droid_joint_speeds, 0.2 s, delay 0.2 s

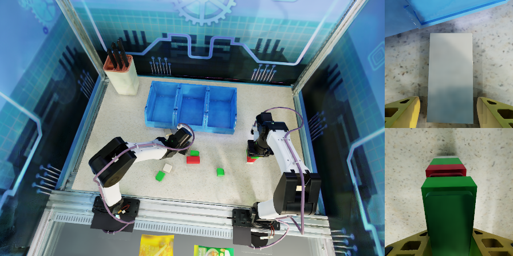R joints 4 90 66 -67 1 1, 262 -293 100, -2 -2 -100, 5 -100 2, 31. L joints -44 107 55 -8 -15 -22, 327 53 14, 52 -14 -84, -30 -95 -3, 49. Camera -84 -30 980, 46 3 -89, 9 -100 1

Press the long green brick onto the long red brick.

[0.00, 0.00, 0.00, 0.00, 0.00, 0.00, 0.72, 0.00, 0.01, 0.00, 0.00, 0.00, 0.00, 0.48]
